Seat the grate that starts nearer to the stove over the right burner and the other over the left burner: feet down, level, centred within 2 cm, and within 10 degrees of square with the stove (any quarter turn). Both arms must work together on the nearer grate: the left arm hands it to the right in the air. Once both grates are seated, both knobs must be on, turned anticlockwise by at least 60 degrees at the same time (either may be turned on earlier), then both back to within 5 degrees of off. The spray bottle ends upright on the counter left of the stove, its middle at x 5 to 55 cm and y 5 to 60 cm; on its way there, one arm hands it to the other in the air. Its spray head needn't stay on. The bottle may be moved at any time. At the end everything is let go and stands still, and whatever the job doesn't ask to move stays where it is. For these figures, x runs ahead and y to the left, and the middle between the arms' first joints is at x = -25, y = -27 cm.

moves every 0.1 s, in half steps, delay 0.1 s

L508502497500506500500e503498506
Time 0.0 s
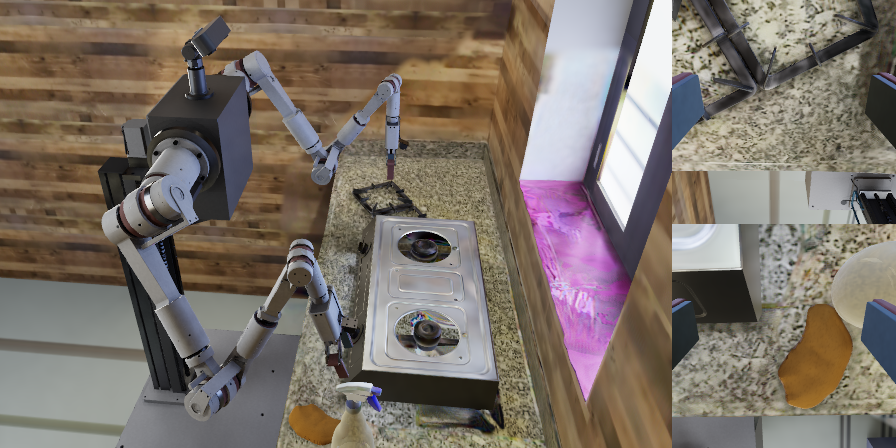C535 R506751477528596496486500401078e441747463 L545746679502600501490501400079e493734689

L535508488502522498500e508490519
L562518479506542495500e516482538
L578530476508556495500e520472558
L582546475508566497500e524464570
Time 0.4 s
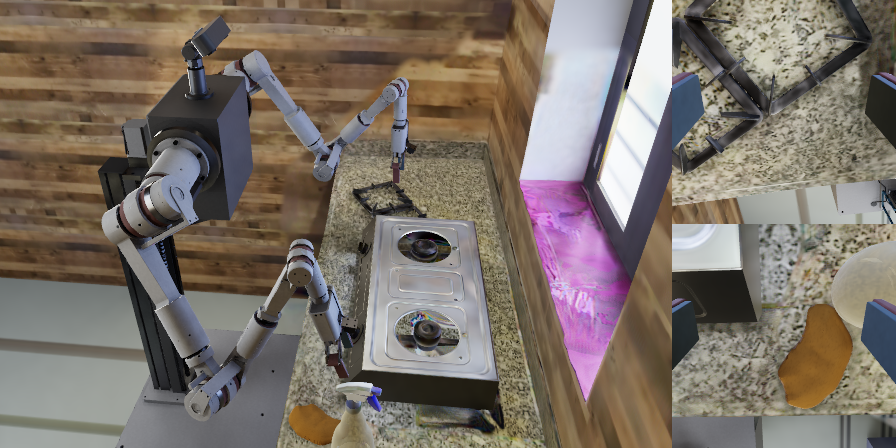C535 R506751477528596496486500401078e441747463 L554748676505600501467503406079e495731694

L578562482506570499500e522456578
L568578495504566504500e521448582
L554588512505560508500e519444582
L542592532503552508500e514444577
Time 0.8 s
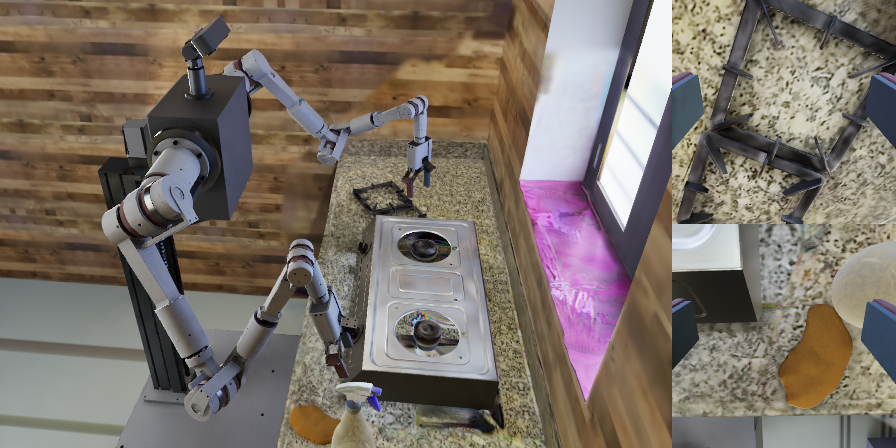C535 R506751477528596496486500401078e441747463 L570762672506600501424505435079e499722710

L531588547503542508500e509448567
L522576554503530506500e506454556
L515556549500520504500e503464544
L508534533500510502500e501478526
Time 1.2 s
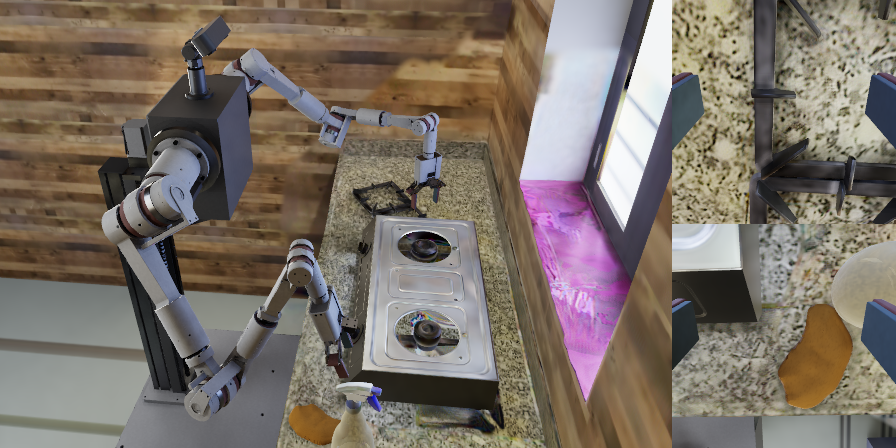C535 R506751477528596496486500401078e441747463 L576779679502600500408501460079e501712723

L504516516e501492510
L500506504
L500504498
L500504498
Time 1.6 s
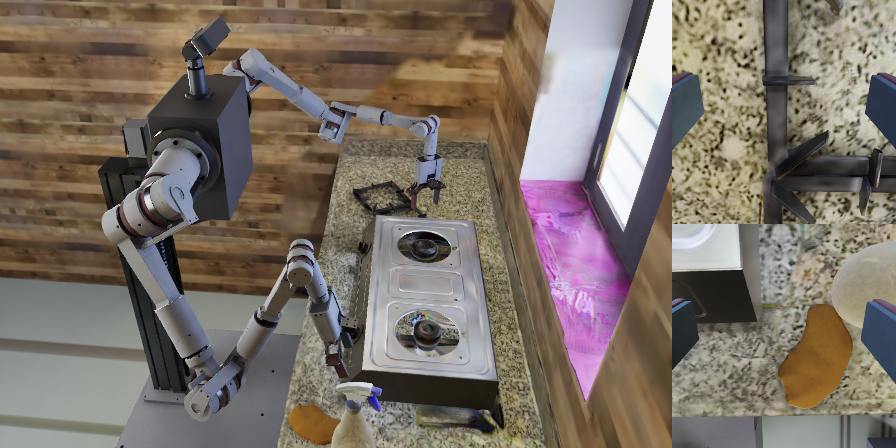C535 R506751477528596496486500401078e441747463 L576781683501600500407501463079e501709726

L500504500
L500504500
hold
L500526502e496508496
L497570508e485524496
L491578511e484528498
L491542507e490514499
L496510500
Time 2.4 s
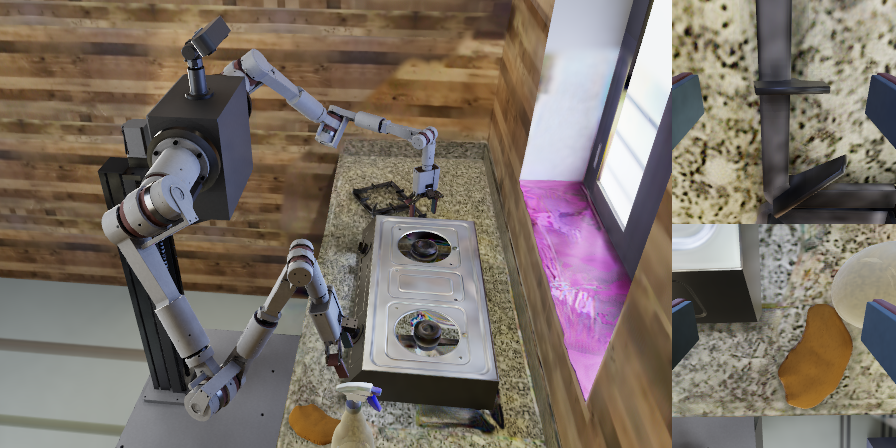C535 R506751477528596496486500401078e441747463 L576793685501600500407501462079e499713726

hold
hold
hold
L500500500500502500460
L500500500500502500460
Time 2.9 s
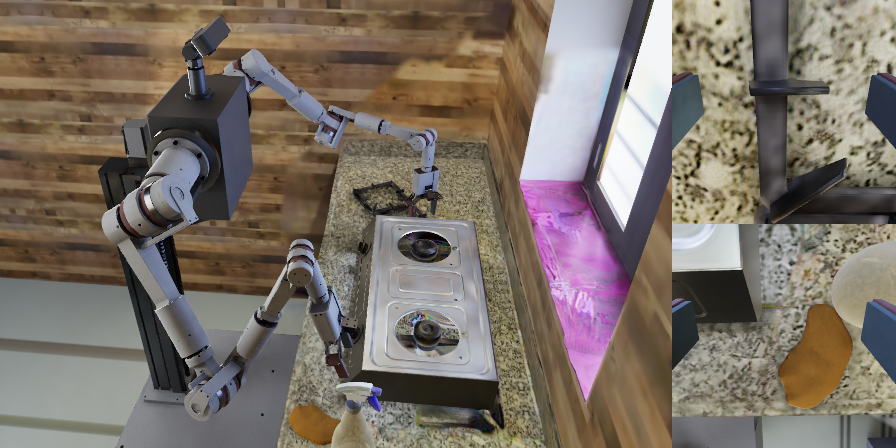C535 R506751477528596496486500401078e441747463 L575793685501600500407501463075e499713726

L500500500500500500460
L500500502500500500460
L500500500500500500464
L500500500500500500464
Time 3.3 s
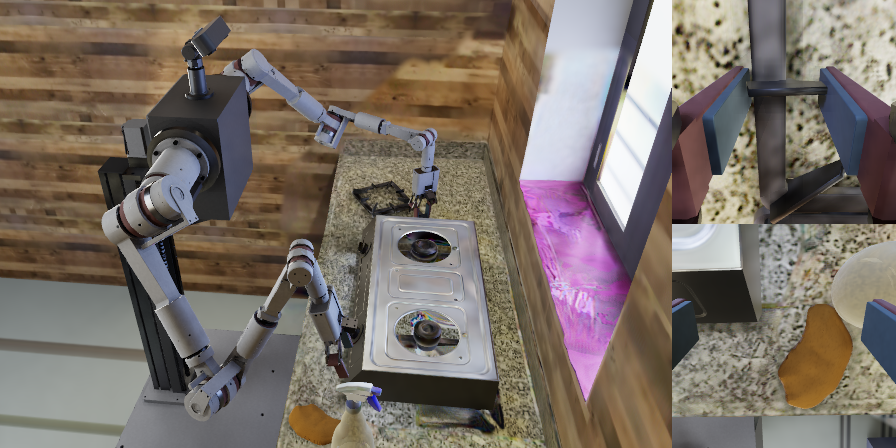C535 R506751477528596496486500401078e441747463 L575793685501600500407501463037e499713726

L500500500500500500464
L502498496
L503494492
L503484494
L502474496
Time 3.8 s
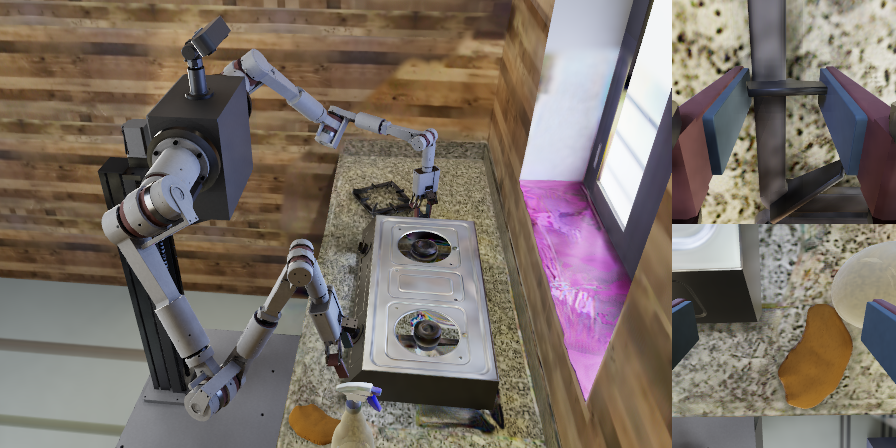C535 R506751477528596496486500401078e441747463 L576793684501600501407501463037e499713726

L502470498
L504470498
L502480498
L502492500
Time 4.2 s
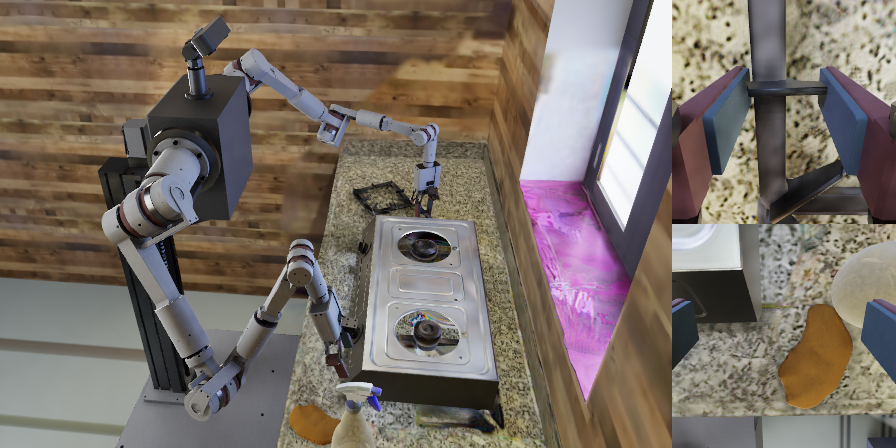C535 R506751477528596496486500401078e441747463 L576787683501600500407501463037e500711726

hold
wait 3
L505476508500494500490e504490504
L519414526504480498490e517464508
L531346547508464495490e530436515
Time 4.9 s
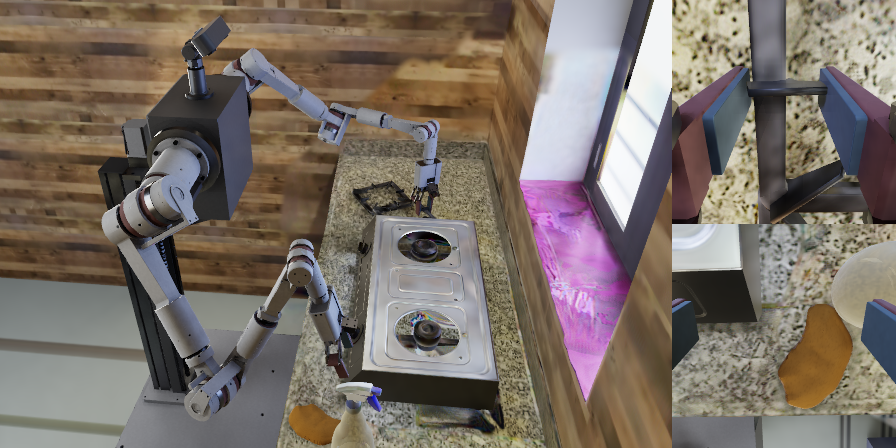C535 R506751477528596496486500401078e441747463 L576785683500600500408501462037e501710726

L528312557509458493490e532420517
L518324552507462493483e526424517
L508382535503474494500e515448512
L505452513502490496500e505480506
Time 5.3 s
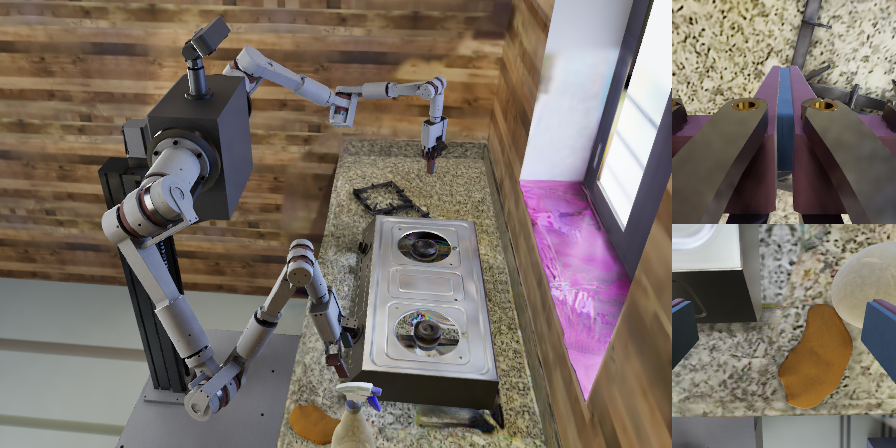C535 R506751477528596496486500401078e441747463 L581748695503600507424507436000e507696729

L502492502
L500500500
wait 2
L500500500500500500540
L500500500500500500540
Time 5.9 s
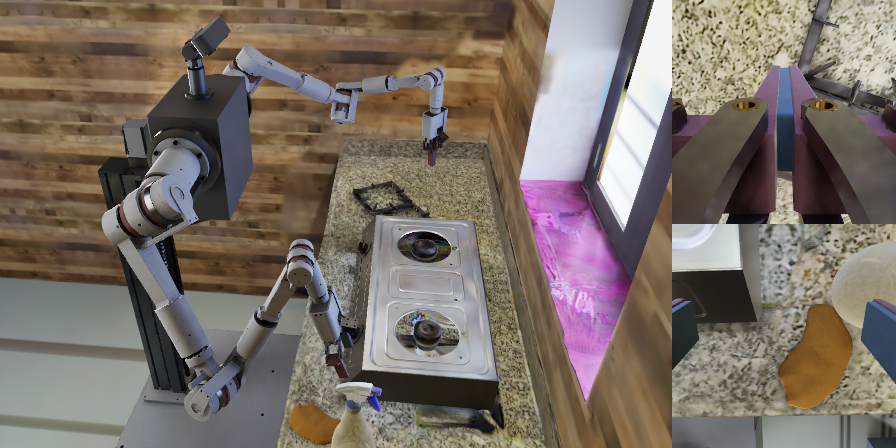C535 R506751477528596496486500401078e441747463 L581744697504600508426508433004e507693730

L500500500500500500540
L500500500500500500537
L500500500500500500523
L500500500500500500512
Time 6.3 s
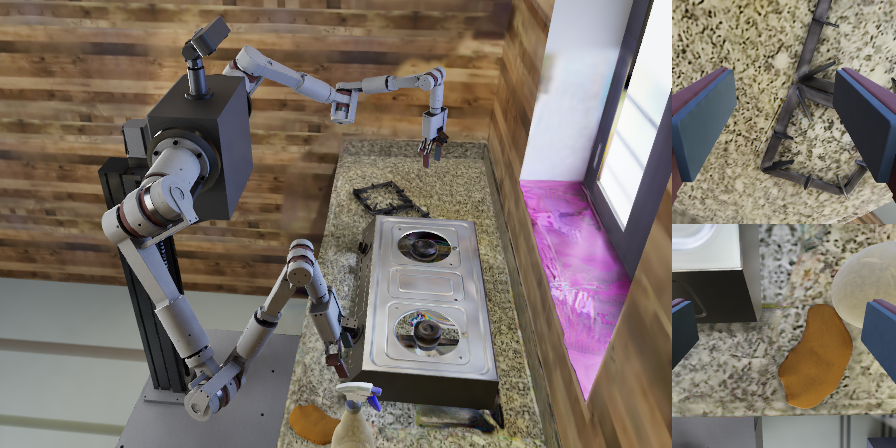C535 R506751477528596496486500401078e441747463 L581744697504600508426508433057e507693730

hold
hold
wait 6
L501546486498510502500e495518494
L499648456492532505500e482558486
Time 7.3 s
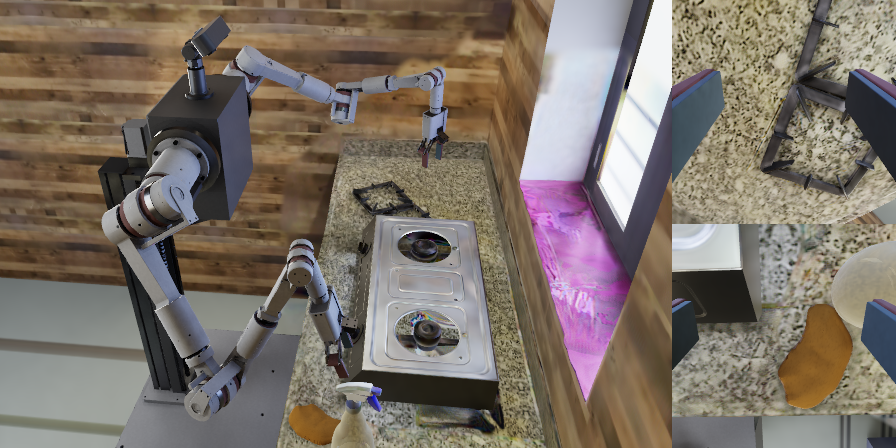C535 R506751477528596496486500401078e441747463 L582746696504600507425508435063e506695730

L483726437489546509500e470588479
L471692451491538509500e472574481
L480586480496516504500e485534494
L494518497
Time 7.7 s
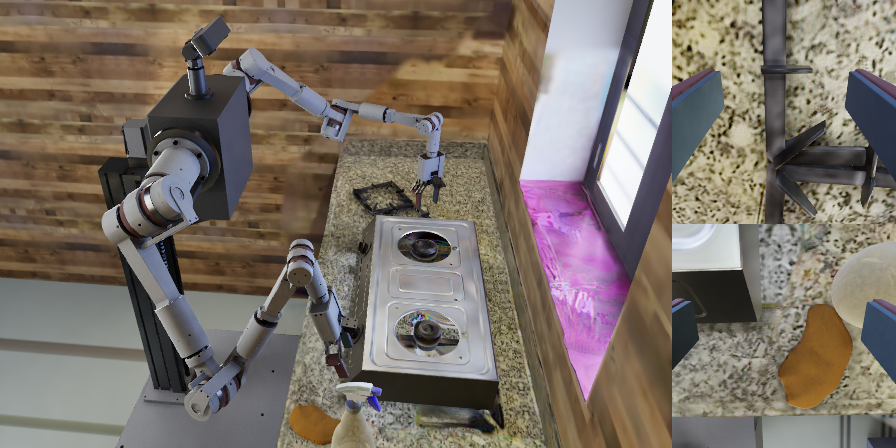C535 R506751477528596496486500401078e441747463 L579780686500600500410501456063e502707727

hold
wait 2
L502522500e498508496
L502566504e491522489
L499576506e489526489
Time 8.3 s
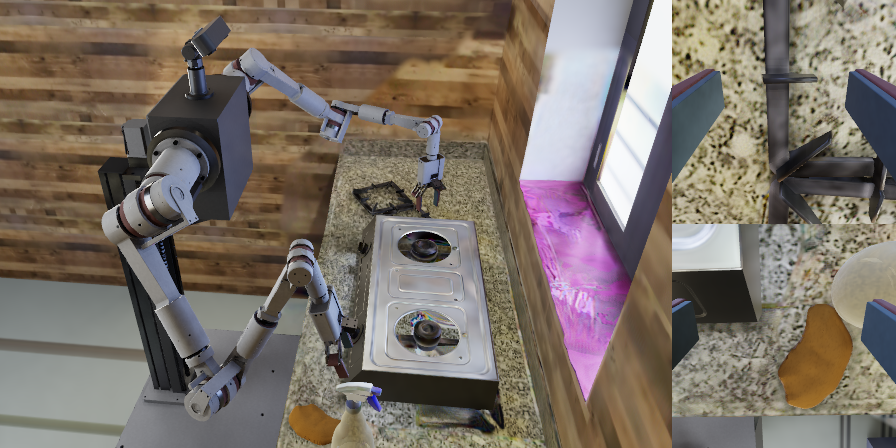C535 R506751477528596496486500401078e441747463 L580785686502600500410502456063e502708726

L494542503e493514495
L498510500
hold
hold
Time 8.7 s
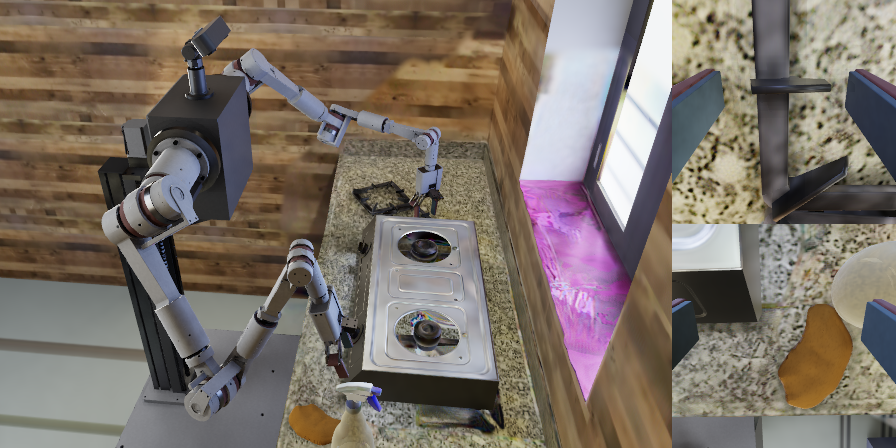C535 R506751477528596496486500401078e441747463 L578793687501600500410501456063e500711725

hold
hold
L500500498e500500500
L501500492e502500496
L503500492e503500494
L502500496e502500496
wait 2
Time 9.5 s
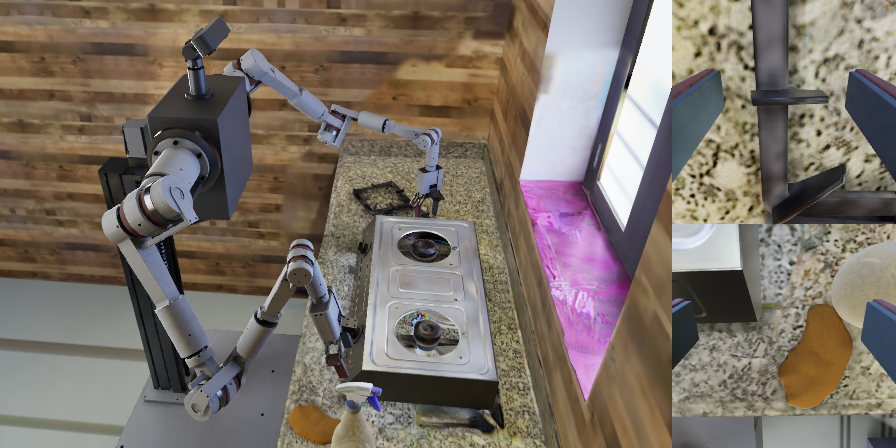C535 R506751477528596496486500401078e441747463 L579793686501600500410501457063e501711725

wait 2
L500500500500500500460
L500500500500500500460
L500500500500500500460
L500500500500500500465
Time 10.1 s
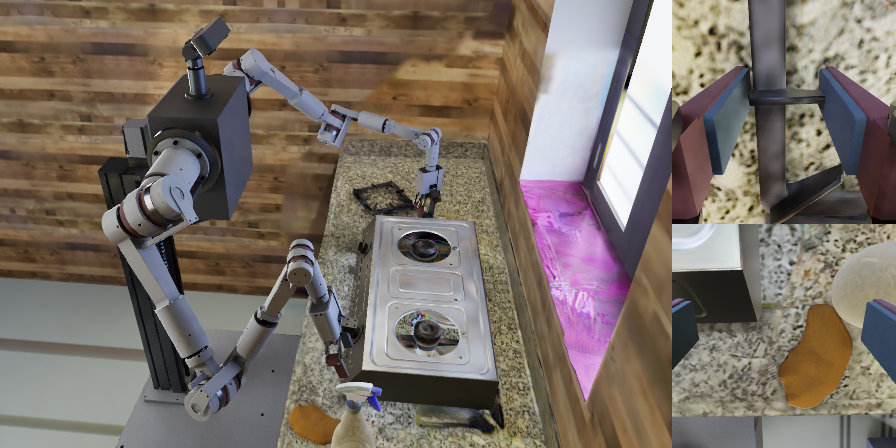C535 R506751477528596496486500401078e441747463 L579793686501600500410501457036e501711725

L500500500500500500464
L500500500500500500464
L502496496
L505494491
L503484492
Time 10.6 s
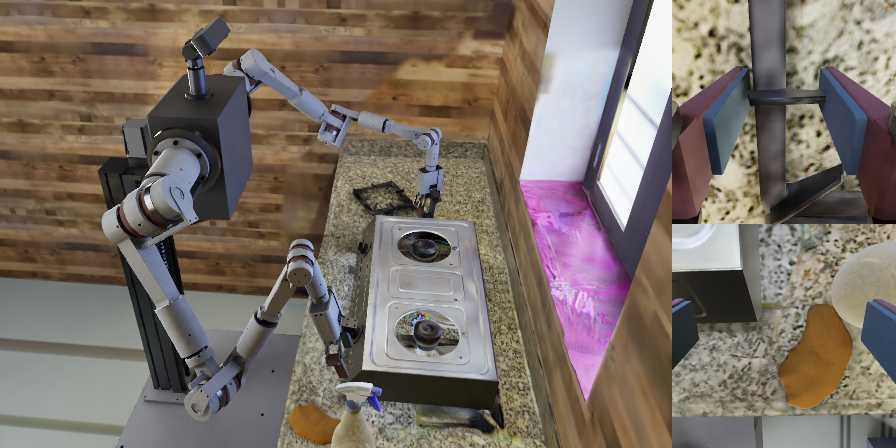C535 R506751477528596496486500401078e441747463 L579793685501600500410501457037e501711724

L502474496
L502470500
L502470498
L502480500
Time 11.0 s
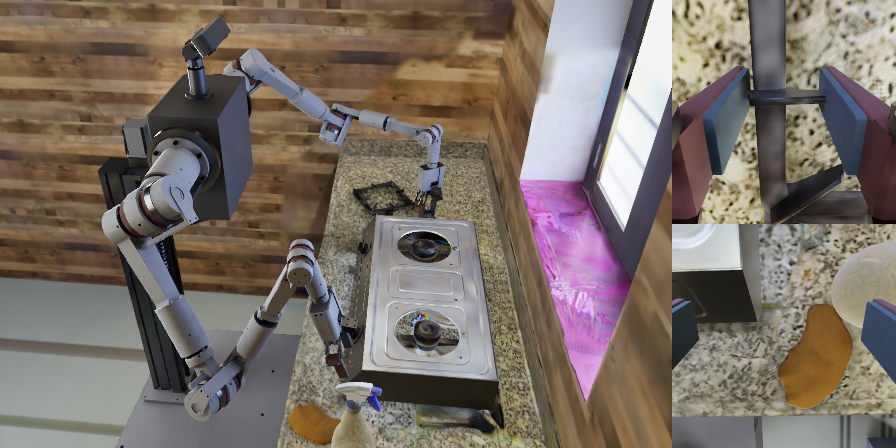C535 R506751477528596496486500401078e441747463 L579788683501600500410501457037e502710724

L502492500
hold
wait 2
L503480508500492500490e502492504
L505432528500474502490e510470515
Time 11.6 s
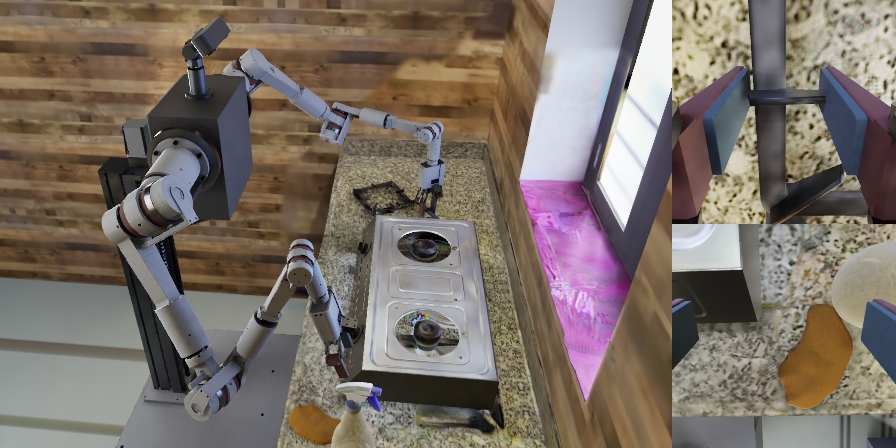C535 R506751477528596496486500401078e441747463 L580786684501600500410501456037e503708725

L507378550498456504490e517446524
L506348560498448504490e517434528
L502356554498454504490e515436527
L498402534500470502490e510456517
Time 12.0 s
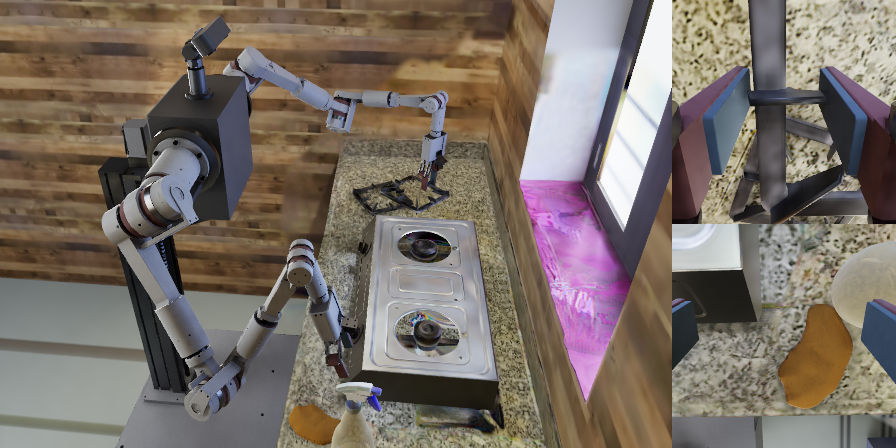C535 R506751477528596496486500401078e441747463 L579761694496600499429497430037e505699729

L499458514500488500490e503482508
L502492502
hold
hold
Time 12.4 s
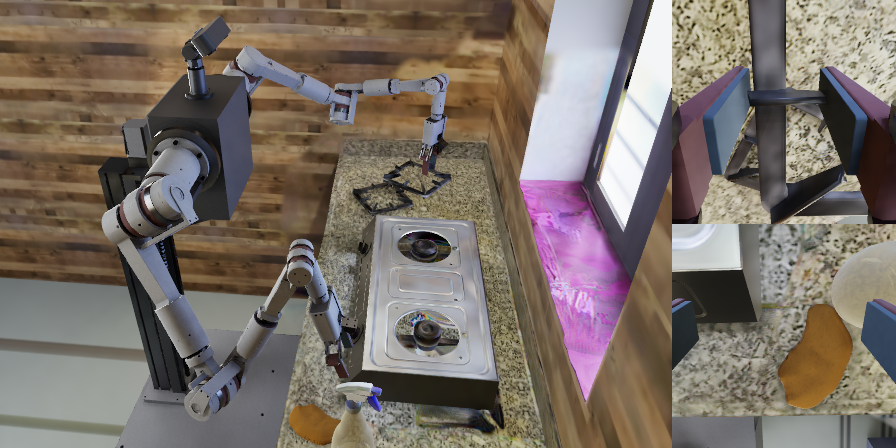C535 R506751477528596496486500401078e441747463 L579752698496600499436497423037e506694731

hold
L499502490e502502496
L498504462500498502490e510504481
L496506426500494502490e518508462
L494506390500490502490e526512443
L487504363500490502490e530514426
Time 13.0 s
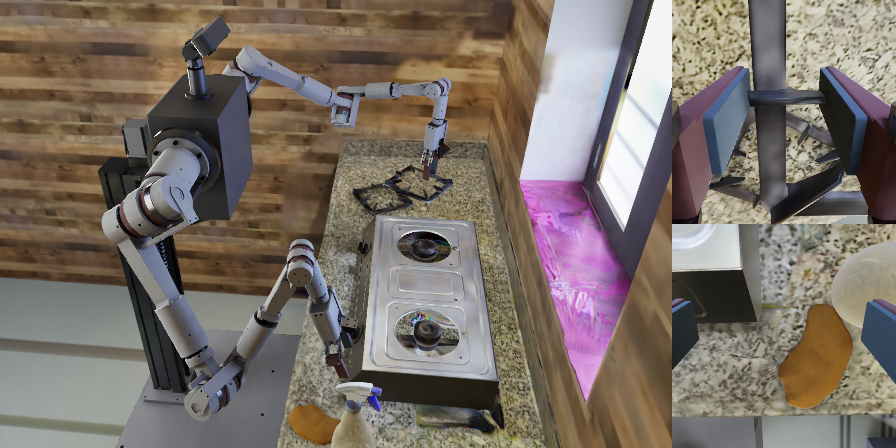C535 R506751477528596496486500401078e441747463 L579753687495600499439496420037e509696725

L481500339500490502490e533512412
L473496324500488502490e534510400
L464486317500488500490e531506392
L454480316502488498490e524502389
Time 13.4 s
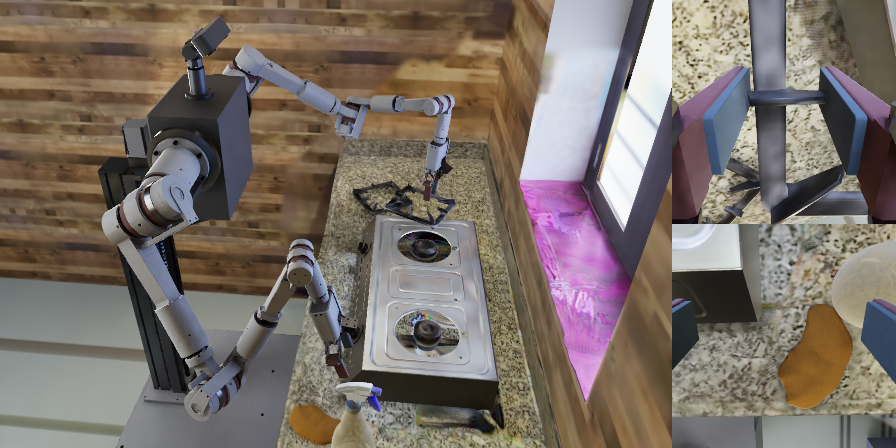C535 R506751477528596496486500401078e441747463 L574753653493600500448496415037e515698707

L449474322502488496490e520496387
L444470333502490496490e514492390
L442468349502490496490e509488396
L444468369501490494490e504488409
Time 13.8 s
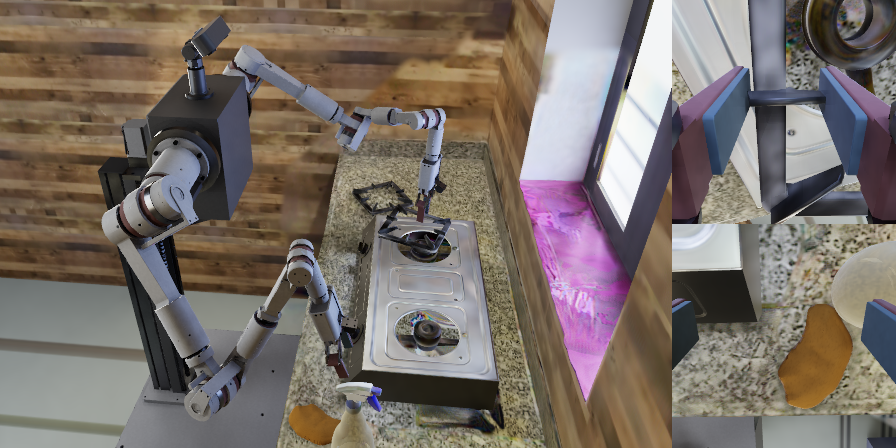C535 R506751477528596496486500401078e441747463 L563748617496600500458499409037e519697684

L451472395501494494490e500488426
L462478424500496496490e498490444
L477486456e499494468
L490496483e499498488
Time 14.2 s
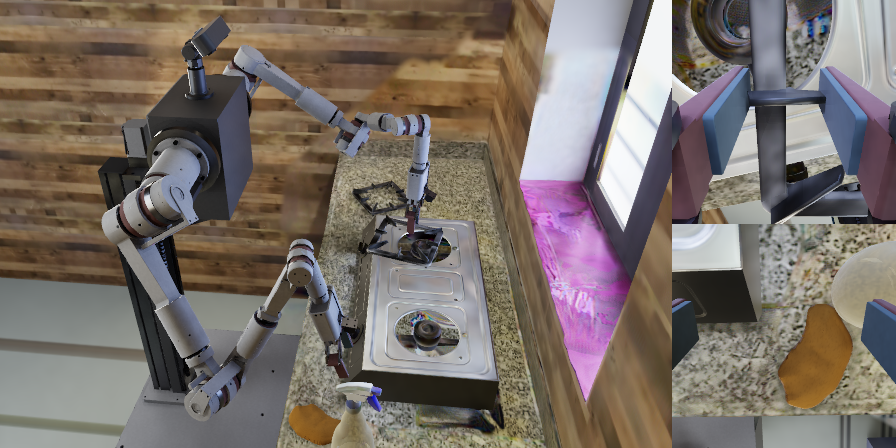C535 R506751477528596496486500401078e441747463 L554743599499600501462500407037e519695670

hold
hold
hold
hold
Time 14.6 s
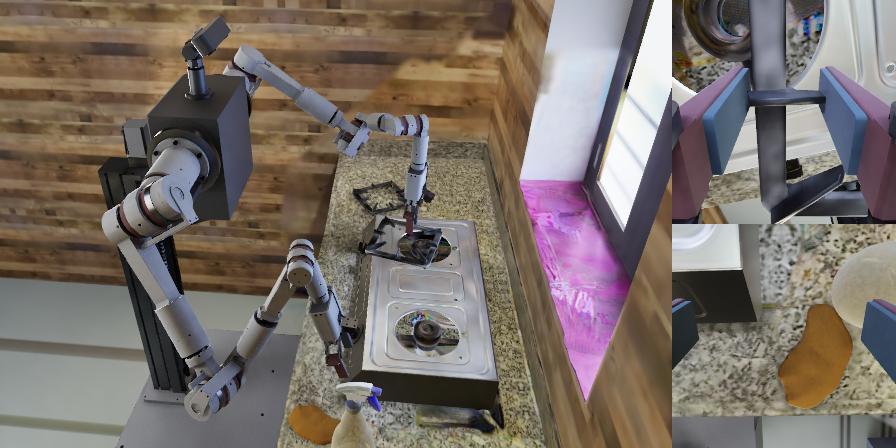C535 R506751477528596496486500401078e442746464 L553743597499600501462501407037e519695669

R517496526504502500500e520498516
R560484594514504501500e571490559
R598462668520504502500e622470606
R607438708516504500500e641448630
R587428696510502499500e624438624
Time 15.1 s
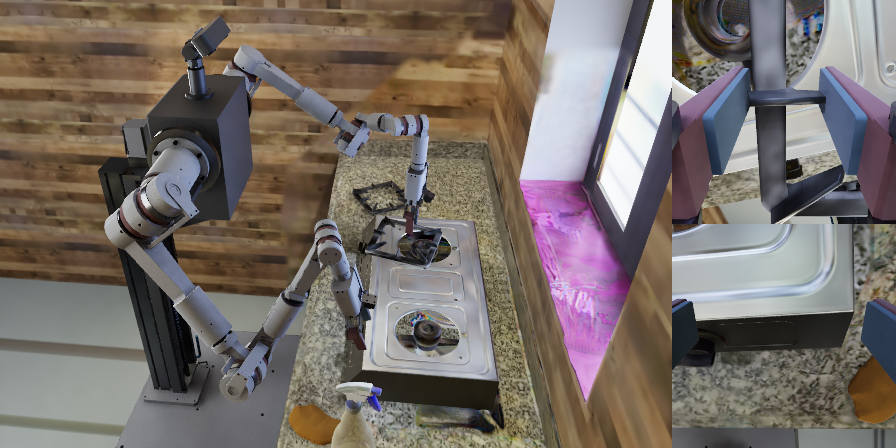C535 R520746501527596505482510402078e456743477 L553743597499600501462501407037e519695669

R553444635e579450584
R520472556e532476535
R503494510
hold
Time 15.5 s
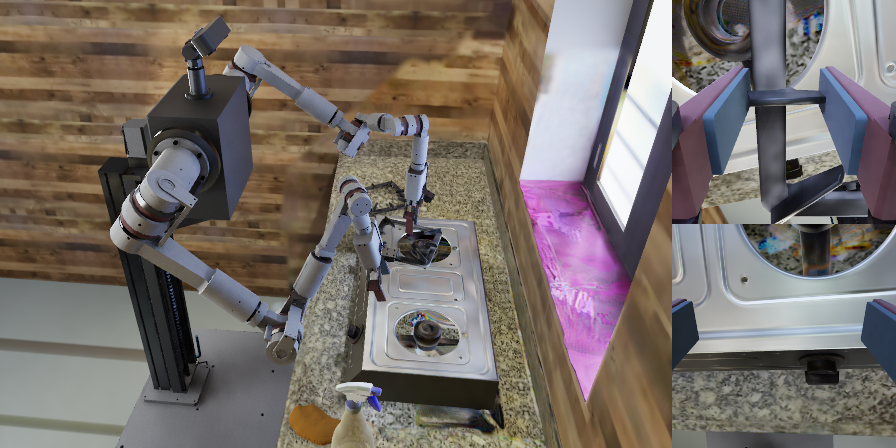C535 R530737524528596508483513402078e472735493 L553743597499600501462501407037e519695669

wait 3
R507498525498502502500e510492519
R526492590494510505500e532472569
R537482657488516503500e549446619
R534470683479520496500e548430644
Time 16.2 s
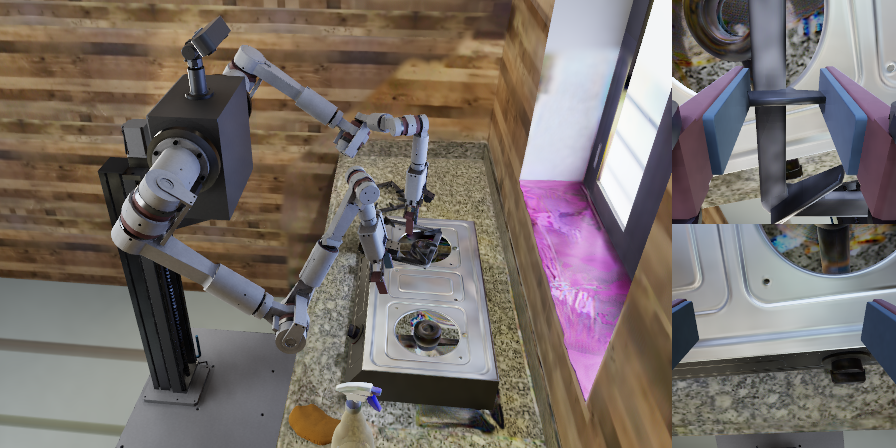C535 R532737531525597505477511403078e475733498 L553743597499600501462501407037e519695669

R520464665475518489500e534428633
R508470610481510490500e518448591
R503484546491502495500e506476538
R501496510
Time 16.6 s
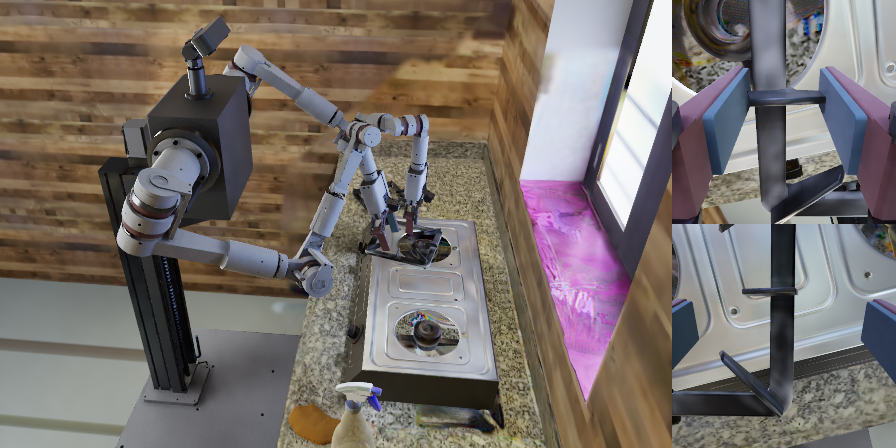C535 R537731563530595487465498406078e482720524 L553743597499600501462501407037e519695669

hold
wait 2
R510522497e493510495
R527564493498502500500e484528486
R529576489e480530484
